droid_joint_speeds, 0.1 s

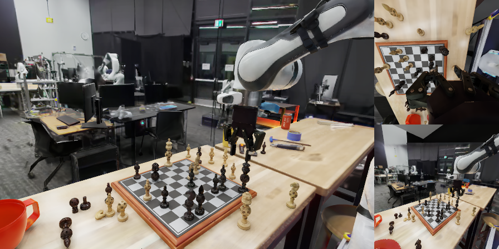R joints 4 -31 -14 -152 -9 122 -92, 363 -72 166, -1 0 -100, -100 3 1, 51. Camera 28 472 418, 72 -65 -25, -66 -75 5

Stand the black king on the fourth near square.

[-0.06, 0.13, -0.17, -0.11, -0.09, 0.26, -0.14, 0.39]
